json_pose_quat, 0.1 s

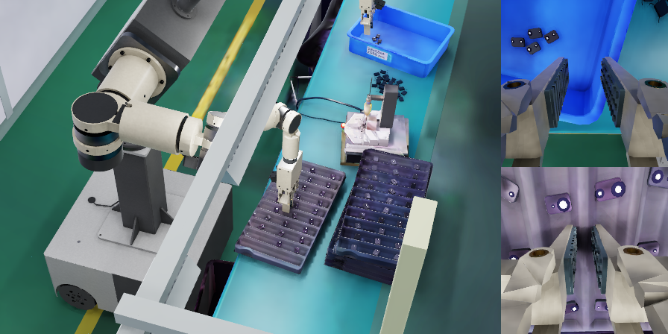R 570 -204 49, 0 0 -100, 10 100 0, 12. L 624 569 108, 10 4 -99, -2 -100 -5, 25. Base. Head 0 60. Camera 925 -1649 1761, -21 66 -72, 95 30 0
{"right": {"position": [0.570, -0.204, 0.049], "rotation": [0.002, -0.049, -0.999, 0.000], "gripper": 0.012}, "left": {"position": [0.624, 0.569, 0.108], "rotation": [0.023, -0.998, 0.011, -0.048], "gripper": 0.025}, "base": [0.000, 0.000, 0.000], "head": [-0.001, 1.045]}

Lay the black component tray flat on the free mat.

{"right": {"position": [0.569, -0.216, 0.049], "rotation": [0.002, -0.033, -0.999, 0.000], "gripper": 0.000}, "left": {"position": [0.624, 0.558, 0.109], "rotation": [0.026, -0.998, 0.009, -0.057]}}
